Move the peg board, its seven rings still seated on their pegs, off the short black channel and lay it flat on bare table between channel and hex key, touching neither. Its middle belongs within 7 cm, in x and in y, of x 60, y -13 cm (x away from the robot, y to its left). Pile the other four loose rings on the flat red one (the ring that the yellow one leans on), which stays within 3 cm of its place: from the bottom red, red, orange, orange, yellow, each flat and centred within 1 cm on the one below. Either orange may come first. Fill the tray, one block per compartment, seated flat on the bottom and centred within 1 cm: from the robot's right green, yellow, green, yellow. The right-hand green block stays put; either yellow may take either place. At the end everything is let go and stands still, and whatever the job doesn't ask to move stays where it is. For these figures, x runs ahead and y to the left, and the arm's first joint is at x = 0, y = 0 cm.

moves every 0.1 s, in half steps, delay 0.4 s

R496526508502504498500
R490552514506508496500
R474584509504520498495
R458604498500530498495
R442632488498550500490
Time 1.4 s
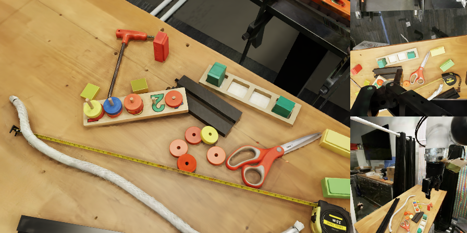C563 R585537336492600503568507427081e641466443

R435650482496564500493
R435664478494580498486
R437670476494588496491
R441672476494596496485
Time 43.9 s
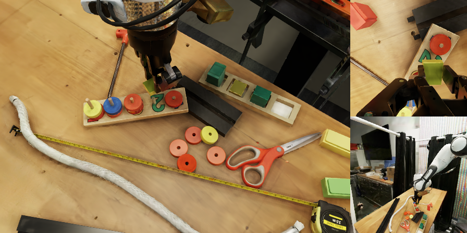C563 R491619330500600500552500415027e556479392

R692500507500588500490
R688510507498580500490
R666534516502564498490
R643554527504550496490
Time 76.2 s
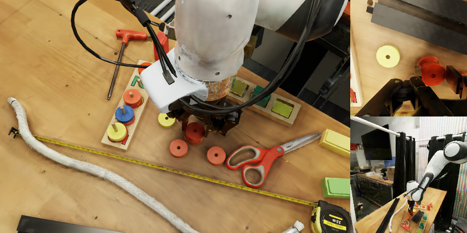C563 R510632312500600500595501468035e554486381

hold
hold
hold
hold
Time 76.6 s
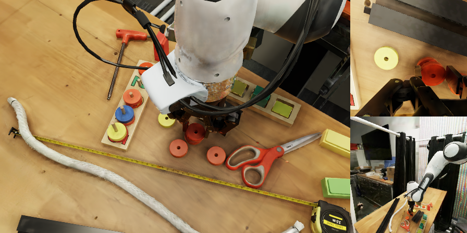C563 R510634312500600500595500468035e554487381

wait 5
R498498502500500500514
R498498504502500500514
R498496504502500500514
R498494504502500500508
R506486512504500500500
R513478522508500498500
R513468522508500498500
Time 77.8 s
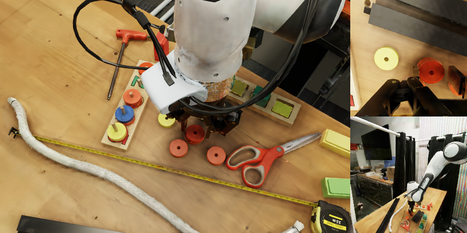C563 R510634312500600500595500468045e553487381

R513458522508500498500
R500460506506506498500
R490466492504514498500
R471482473504530496508
R454494454506544496508
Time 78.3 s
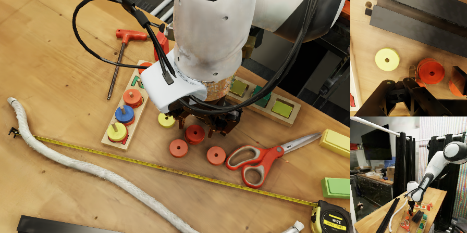C563 R510633313500600501595500468049e554487381

R454508446502542500505
R460524445500534502500
R477526463502522502500
R487522478502514500500
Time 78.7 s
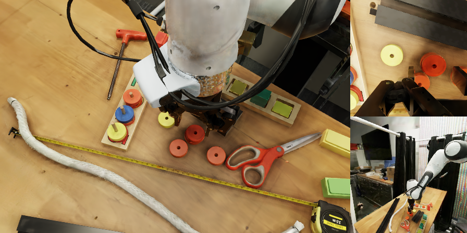C563 R507630311501600500592499461054e554486382

R490512488502510500500
R492504494502508500500
R494500496504508502500
R496500496504508502500
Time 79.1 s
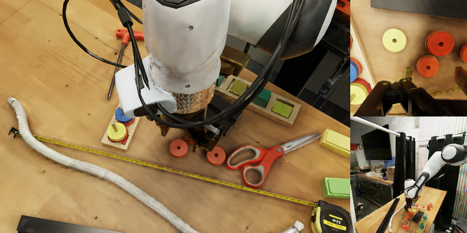C563 R502631305501600499586499449057e553490379

R500510496504506500500
R502520498
R502518502
R500514504
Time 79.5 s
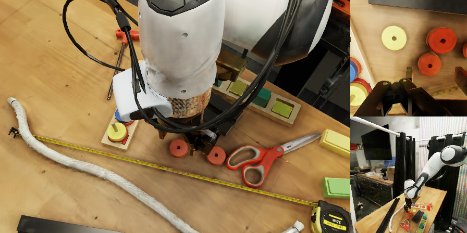C563 R501632304501600499585499447057e552491378

R498506504
hold
hold
hold
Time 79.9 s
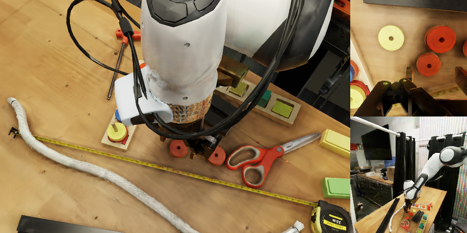C563 R502634304501600499584499445057e552492376

hold
hold
hold
hold
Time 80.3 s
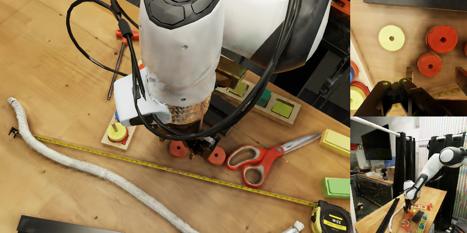C563 R501634304501600499584499445057e552493376

hold
R512514510502502500500
R523528521504504498500
R512524512502504500500
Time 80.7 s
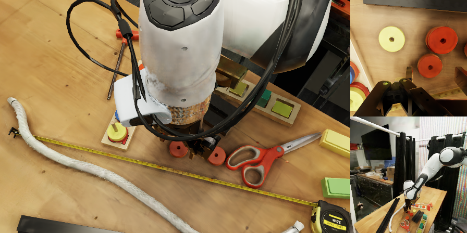C563 R501634304501600500584499445057e552493376

R496516500498504502500
R490508496
R488506494
R492506492
R494506492
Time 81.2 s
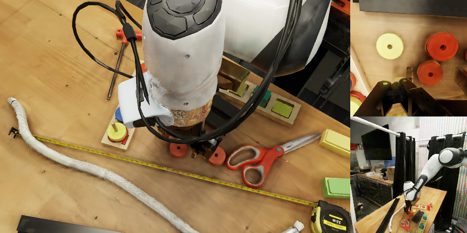C563 R503637305502600502583499444057e552494375

R496506492
R496504492
R496504492496500504460
R496504496498500502460
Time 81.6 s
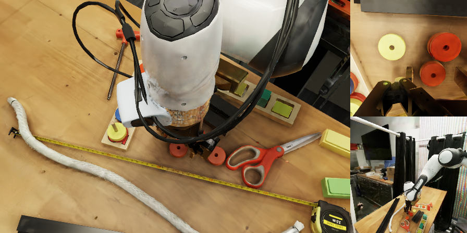C563 R502637306502600502582500443057e552494375

R498502498498500502460
R500502500500500502460
R500500500500500500464
R502500502500500500465
R502500502500500500465
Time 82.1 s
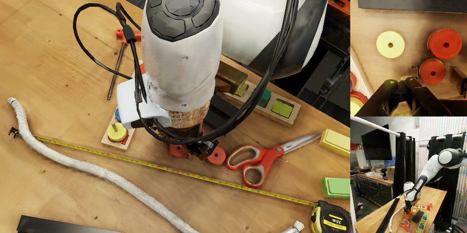C563 R502638305501600500582500442040e551495375

hold
hold
hold
hold
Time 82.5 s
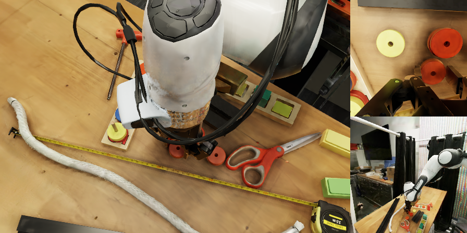C563 R501638304500600500582500442035e551495375

R504502508504500498490
R507506514506500496490
R505504514506500496490
R506504512506500496490
R492478506504500498490
R478452497504500502490
R476440495
R480432495
R511442514506498496490
R543456532508498492490
R570460547504498494490
R588456559498498496490
R576476551
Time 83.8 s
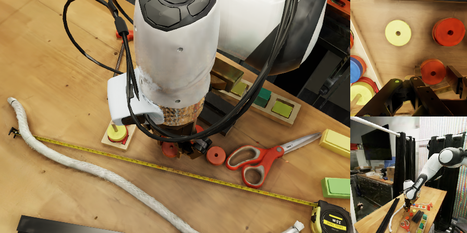C563 R498634303498600500582502442035e552493375

R559496540496502496490
R537502527
R521500517
R510494510
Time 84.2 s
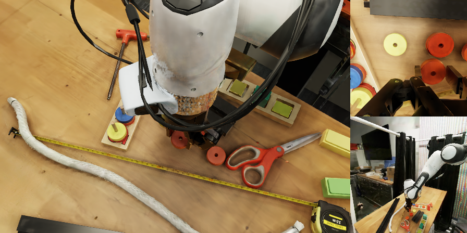C563 R504630307498600502582502443035e555488377

R506490506
R504488504
R506488504
R506498504
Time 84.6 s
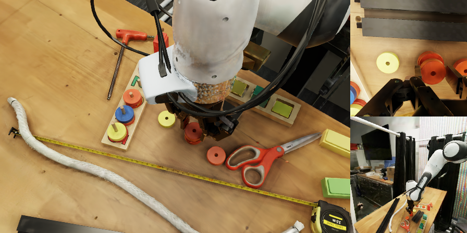C563 R509631311499600501582501443035e557485378

R508508502
R508508500
R506506498
R502504498
R502504498
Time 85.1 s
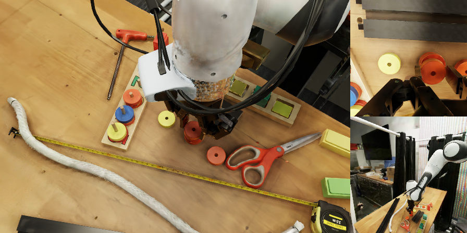C563 R509631311499600501582501443035e557485379

R502504496
R502504498
R500504498
R500504498
hold
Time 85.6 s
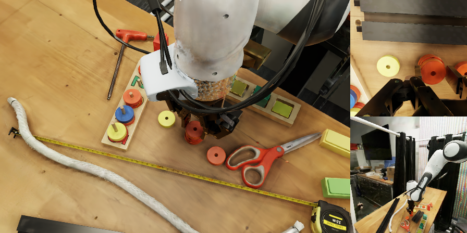C563 R510632312500600501582501443035e557485379

hold
hold
hold
hold
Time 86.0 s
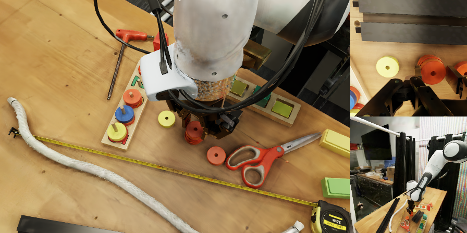C563 R510632312500600500582500442035e557485379

hold
R498496498500498500514
R498494500500498500514
R498494500500498500514
R498492500500498500508
R506484510504498500500
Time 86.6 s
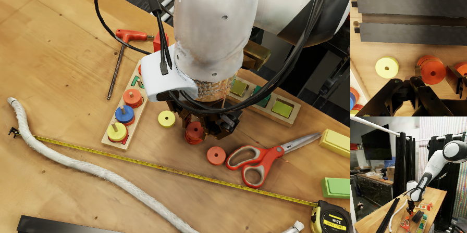C563 R510632312500600500582500442035e556485379

R513476520506498498500
R513466520506498498500
R513456522506498498500
R515454519506506498500
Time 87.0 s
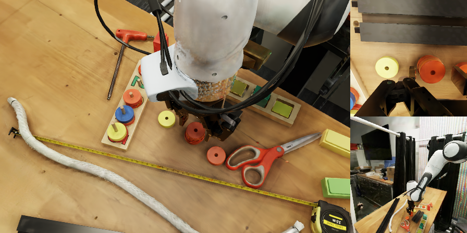C563 R510632312500600500582500442049e556485379

R517456515506514498500
R526462505506536498500
R534466495506556500500
R527462469502580502500
R514454446496594506500
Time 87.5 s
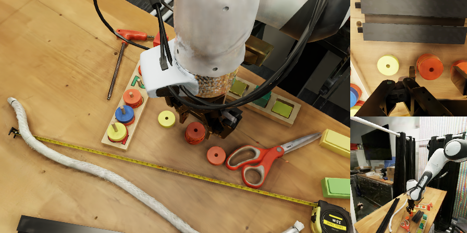C563 R510630312500600501582500442049e558484379

R522476451500604506500
R531504461504606502500
R535520473504594500500
R529526477504582500500
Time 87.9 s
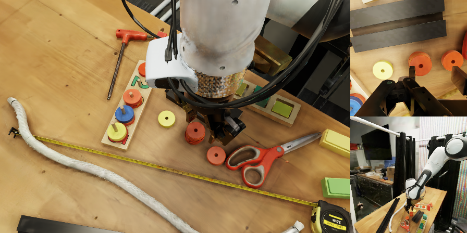C563 R512626309502600499567498426049e560482379

R514528487504560500500
R504528492504542500500
R496520496502526502500
R492512496502516502500
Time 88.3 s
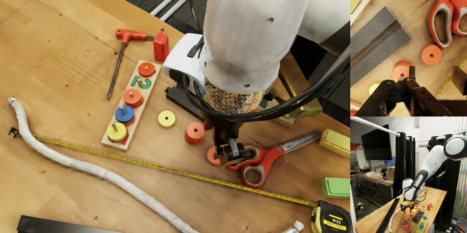C563 R518625302501600499523498403049e566481373

R492506496502510502500
R494502496502506502500
R496502496502506502500
R496502496
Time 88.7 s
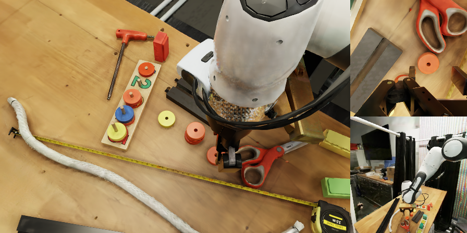C563 R521628300501600499499499400049e567483369

R498512496
R498520498
R500520500
R498514500
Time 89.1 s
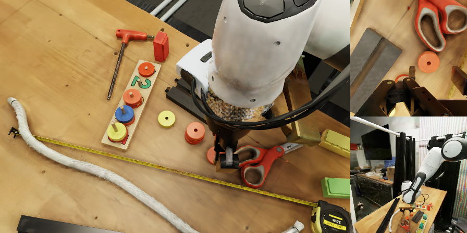C563 R520629300501600499496499400049e567483369

R496508500
hold
hold
hold
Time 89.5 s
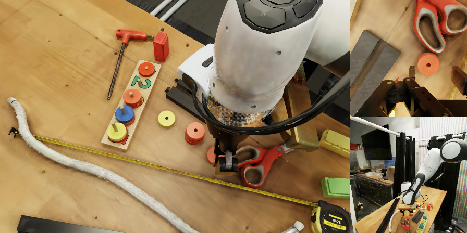C563 R520631300500600500495500400049e567484367

hold
hold
R502512504500502500500
R502524504500506500500
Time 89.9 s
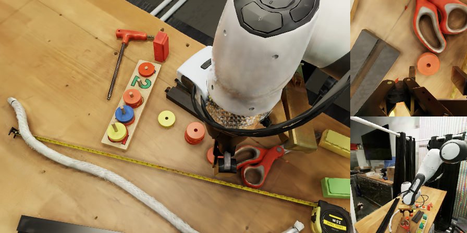C563 R520632300500600500494500400049e567485367

R502532504500506500500
R502536502
R502532500
R500524498
R498514498
R498506498
hold
